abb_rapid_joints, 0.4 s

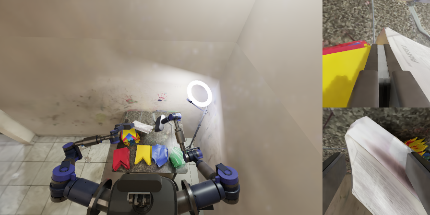R joints 143 -95 -86 -61 24 92 120, 595 0 181, 16 54 -83, -98 16 -8, 51. L joints 41 52 -23 -105 -18 67 -82, 627 231 199, 69 -24 -68, -12 -97 22, 0. Camera -96 -66 1356, 63 -1 -78, 1 -100 2
T_ROB_R: MoveAbsJ [142.6,-95.5,-86.4,-60.9,23.9,92.3,120.2], vmax, fine, tool0;
T_ROB_R: g_MoveTo 50.9;
T_ROB_L: MoveAbsJ [40.9,51.8,-22.6,-104.9,-17.9,66.8,-81.9], vmax, fine, tool0;
T_ROB_L: g_MoveTo 0.0;

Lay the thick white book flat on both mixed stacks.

T_ROB_R: MoveAbsJ [144.3,-96.6,-86.4,-57.7,23.9,90.6,120.3], vmax, fine, tool0;
T_ROB_R: g_MoveTo 49.9;
T_ROB_L: MoveAbsJ [41.9,50.1,-23.7,-106.2,-18.1,66.6,-82.8], vmax, fine, tool0;
